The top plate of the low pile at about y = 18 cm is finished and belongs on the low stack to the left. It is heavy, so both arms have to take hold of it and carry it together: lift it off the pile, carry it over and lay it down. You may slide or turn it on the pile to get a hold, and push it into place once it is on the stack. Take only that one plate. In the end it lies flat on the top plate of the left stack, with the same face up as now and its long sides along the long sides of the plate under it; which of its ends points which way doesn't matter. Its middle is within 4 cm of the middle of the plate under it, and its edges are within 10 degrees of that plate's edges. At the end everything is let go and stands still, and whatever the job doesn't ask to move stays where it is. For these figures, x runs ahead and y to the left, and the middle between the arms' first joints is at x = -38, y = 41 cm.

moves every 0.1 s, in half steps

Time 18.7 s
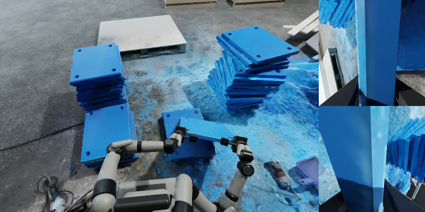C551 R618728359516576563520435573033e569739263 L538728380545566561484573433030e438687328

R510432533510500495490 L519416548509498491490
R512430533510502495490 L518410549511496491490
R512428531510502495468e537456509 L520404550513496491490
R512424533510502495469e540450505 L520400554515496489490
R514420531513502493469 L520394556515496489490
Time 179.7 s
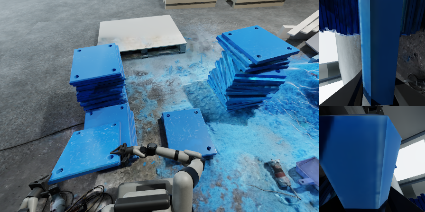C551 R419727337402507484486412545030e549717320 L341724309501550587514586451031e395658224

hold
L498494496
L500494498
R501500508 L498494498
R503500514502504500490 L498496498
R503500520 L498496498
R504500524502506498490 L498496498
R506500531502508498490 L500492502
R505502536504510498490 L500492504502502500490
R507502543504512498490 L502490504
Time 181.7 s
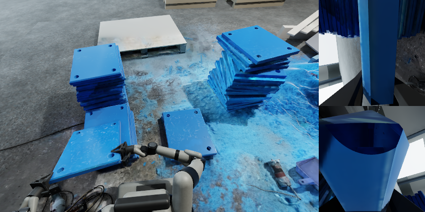C551 R419727340401508486487411544030e549717320 L343723310503549587513586451031e394658225

R516506583506522494490 L497476516510500503490
R516506583506522496490 L497474518510500503490
R516504581506522496490 L497472520510500503490
R500500500500500500490 L500500500500500500490
R500500500500500500490
R498500494
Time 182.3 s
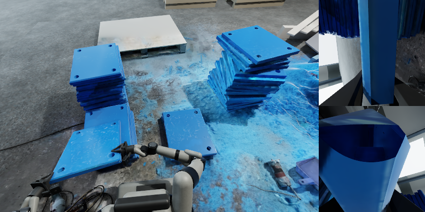C551 R420727341401508487487411544030e549717320 L343724310504549587513586451031e394658225

R498500496 L498496502
L498496502
L498496502
L498496502
R500500504 L502494504
R503502510502498502490 L504492506504500502490
R505502514 L505488510506500502490
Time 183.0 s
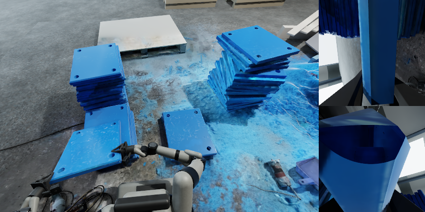C551 R420728341401508487487411543030e549717320 L343724310503549587513586451031e395658225

R507502519 L505486510508500503490
R506500525502500502490 L507482515508500503490
R508500531504500502490 L507480517510500503490
R507500537 L506476521510500503490
R509500543504502500490 L506474525512502503490
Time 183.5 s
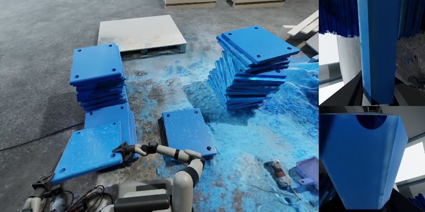C551 R421728341402506482487410542030e548717321 L344725309502549587513586451031e395658223

R510500549 L508472527512502503490
R510498555504506500490 L508470531512502503490
R510498555504508500490 L508468533512502503490
R508498553504508500490 L506468533510502501490
R508496553502508500490 L503468534510502501490
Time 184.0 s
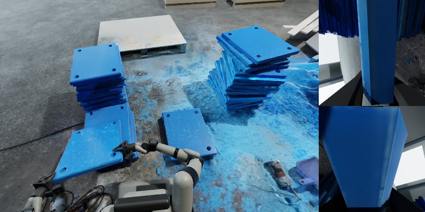C551 R421728342402505478487410541030e546718321 L345725310502548588512587452031e395658223

R508496555502510500490 L503468536510502501490
R508498555502510498490 L503468538512502501490
R510498555502510498490 L503468538512502503490
R510498555502510498490 L505470538510502501490
R510498555502510498490 L505468538510502501490
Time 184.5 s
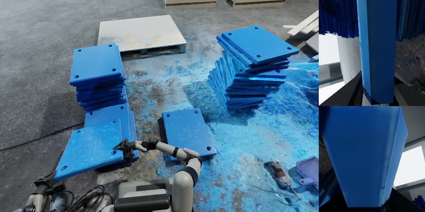C551 R421728345402504478487410541030e545718322 L345725313502548588512587452031e395658225

R510498555502510496490 L505468540510502501490
R512498555502510496490 L505468542512502501490
R512498555504510496490 L505470542512502501490
R512498555504510498490 L505470542510502503490
R512498553502510498490 L505468540510502503490
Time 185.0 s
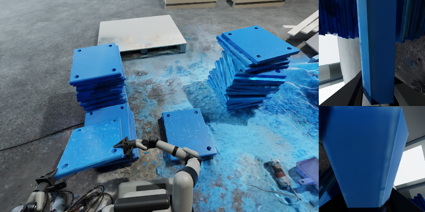C551 R421729349402505479487410541030e544718323 L345725316502548588512587452031e394658227

R512496551502510498490 L505468538510502501490
R512496551502510498490 L505468540512502501490
R512496553502510498490 L505468542510502501490
R512496553502508498490 L505468542510502501490
R512496551502508498490 L505468540510500501490
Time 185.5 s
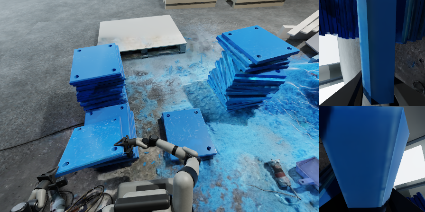C551 R421729352402505479487410541030e543718323 L346725318502548588512587452031e393657228

R512496551502508498490 L505468542512500503490
R512496551502510498490 L505468540512502501490
R512496549502510498490 L505468542510502501490
R500500500500500500490 L500500500500500500490
L500500500
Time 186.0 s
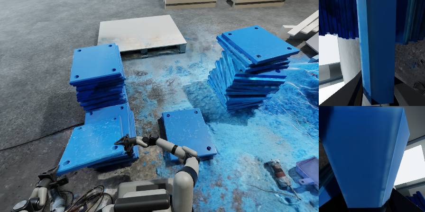C551 R422729354402505479487409540031e542717324 L346725320502548588512587452031e393657229

hold
L500496502
L500496502
R504500502 L504496502
R506500504 L506496500502498500490
R510500505500498500490 L510496497502496502490
R512496505500496500490 L512494497500496502490
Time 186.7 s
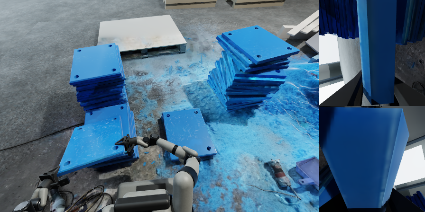C551 R423729354402505479487409540030e543717324 L348726319501549587513587452032e394658227

R512494505500494500490 L512492495500494502490
R512494507 L514490499
R512494507500496502490 L510488497502494502490
R512492507500496502490 L514488501
R512492507 L510486499502494502490
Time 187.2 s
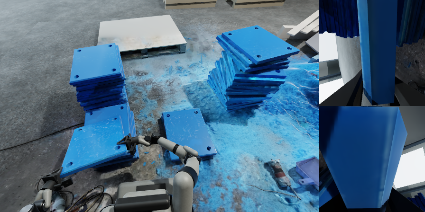C551 R425730354403505475485410540030e543717324 L351726317498550587515586451033e397659220

R509490509500496500490 L512484503504494502490
R511490509 L510484499504494502490
R509490509500496502490 L508484501504494502490
R510490507500496502490 L508484501504494504490
R510488507500494502490 L508484501504494504490
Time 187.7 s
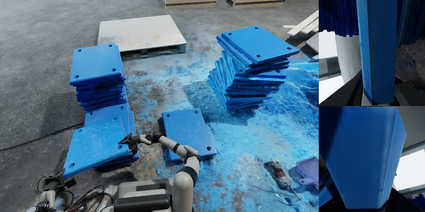C551 R428730355404505472483410540030e543716325 L355727316494550586516586451033e401661215

R509488509 L508482501504492502490
R510488507498496502490 L508482501504492502490
R510488507500496502490 L508482501504494502490e517496485
R510488507500496502490 L508482501504494502490e517494487
R512488505500496502490 L508484499502494504490
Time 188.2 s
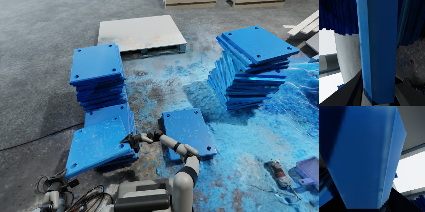C551 R430730356405505469482410540030e543715325 L359726315491551586518586451033e404661211

R512488507500494502490 L508484499502492504490
R508488505 L506482500504494502490
R506490504 L502484502504494502490
R502490502 L498484504
R502490502 L496484504
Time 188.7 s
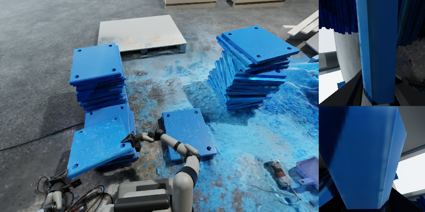C551 R432729357406505468481410539030e542714326 L361726314488551585519585451033e407662209

R500490502 L494486506
R500490502 L494484506
R500490500 L494486504
R500490502 L494486504
R500490500 L494486506
R500492502 L494488504
R500492502 L494488504
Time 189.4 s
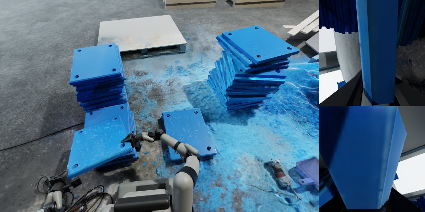C551 R432729357406505467481410539030e542714326 L361726314487551585519585451033e407662208

R500494500 L494488504
R500494500 L496490504
R500496502 L496490504
L496490504
R500494500 L498490504
R500496500 L500492504
L500492504
L498492504
L498492504
L498494502
L500494502
L502494504
L500494504
L498494502
L500494502
L502494504
L500494502
L500496502
L500496502
R502496502 L502500502
R502492504 L502504500500500500490
R500488504502498502490 L504510496498500498490
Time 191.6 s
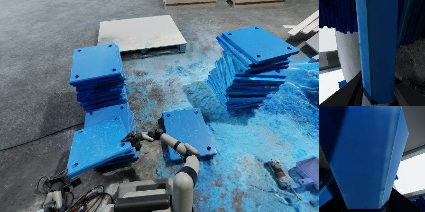C551 R432728357406505467482410539030e542714326 L361725314487550586519586453032e407662208

R500484502 L506518494496500496490
R500480502502498504490 L509524491494500496490
R500476504 L511530489492500495490
R500472504504500506490 L513536487490500493490
R500468504504498506490 L513540483488500493490e497484512
R500462504506498506490 L515546481487500491490e497482514
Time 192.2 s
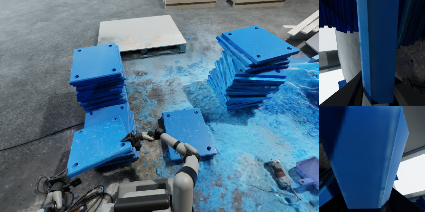C551 R432728357406505466481410539031e541713326 L361725314487550586520586453031e407661209

R500458504505498508490 L516550479487500491490
R498454502505498508490 L518556475485500491490
R498448504505498510490 L518560473483500491490
R498444504507498511490 L520564471481500491490
R498440502507498513490 L520568469481500491490
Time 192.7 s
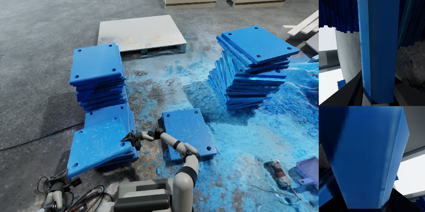C551 R432728358406506466481410538031e541713326 L361725314487549586521586454031e407660210

R496438498507496513490 L520570467481500491490
R494436494507496515490 L519570465479502490490e493486516
R493434487507496515490 L515570465479502490490e493484518
R493434483505496514490 L513570463477504490490
R492436479505496516490 L509570463477504490490
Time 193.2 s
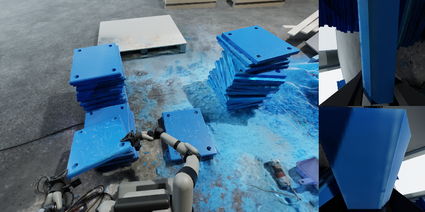C551 R431727357406508467480409537031e542713326 L360725314487549586521586454031e406658211

R490438477505496516490 L507572462477506490490
R490438477503498516490 L507572462477506492490
R490438479503498518490 L507570462477506492490
R490440479503500518490 L507570462477506492490
R488438477501500518490 L507572462477506492490
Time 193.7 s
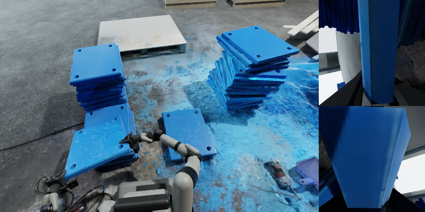C551 R430728354405508469480409537031e544713325 L358725313490549587520586454031e405658213

R488438479501500516490 L507572462477506492490
R488438479501498516490 L507570462477506492490
R488440479501498518490 L507570462476506494490
R488440479501500518490 L507570462474506494490
R488440479501500518490 L505570462474506494490
